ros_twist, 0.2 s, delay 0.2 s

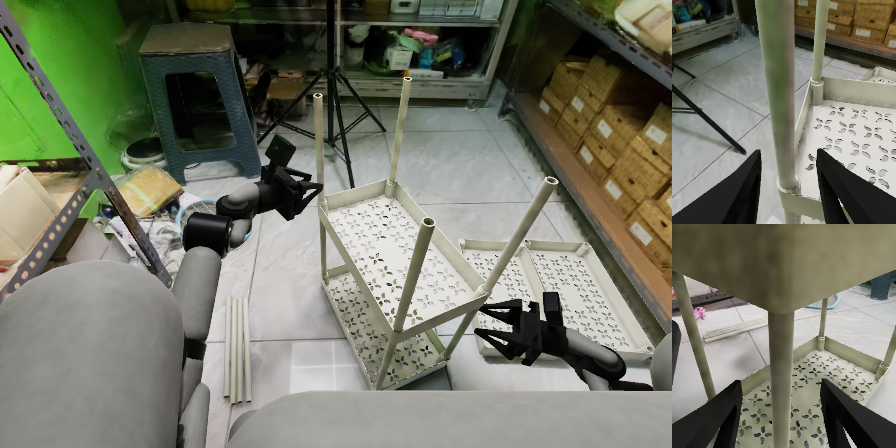R 375 -222 227, 35 93 -8, 94 -35 0, 49. L 592 107 383, 63 -73 -25, -76 -65 -4, 36. Base. Camera 64 62 808, 70 -1 -72, 0 -100 1

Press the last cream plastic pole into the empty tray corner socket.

right_twist: {linear: {x: -0.011, y: -0.028, z: -0.002}, angular: {x: 0.00, y: 0.00, z: 0.00}}
right_gripper: {position: 0.050}
left_twist: {linear: {x: -0.018, y: 0.019, z: 0.032}, angular: {x: 0.00, y: 0.00, z: 0.00}}
left_gripper: {position: 0.036}
cmd_vel: {linear: {x: 0.000, y: 0.000}, angular: {z: 0.00}}
